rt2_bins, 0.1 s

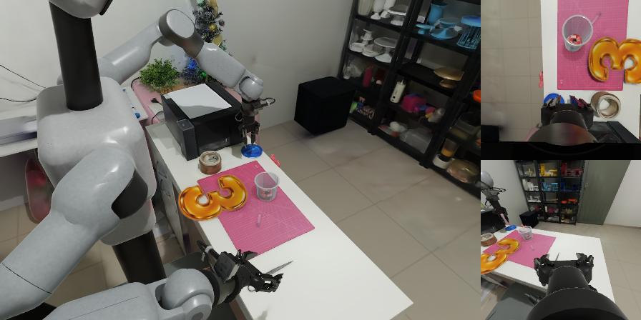R 297 -322 188, 78 25 -58, 31 -95 1, 89. L 568 265 104, 1 -1 -100, -100 0 -1, 31. Camera 20 -681 926, 36 68 -64, 88 -47 0

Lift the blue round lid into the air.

0 128 128 128 128 128 128 0 129 138 122 130 129 128 168
